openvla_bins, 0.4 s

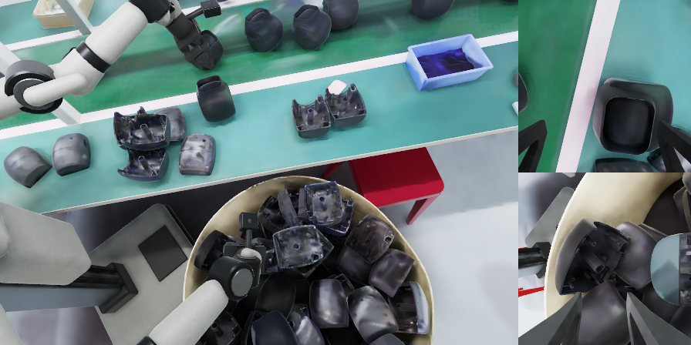R -64 209 739, -34 6 94, 94 12 33, 36. L -151 -330 792, 45 35 82, 37 77 -52, 90. Camera 752, -10 -39 -92

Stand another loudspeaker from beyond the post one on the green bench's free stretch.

136 131 118 126 121 126 103 136 98 141 158 133 102 254
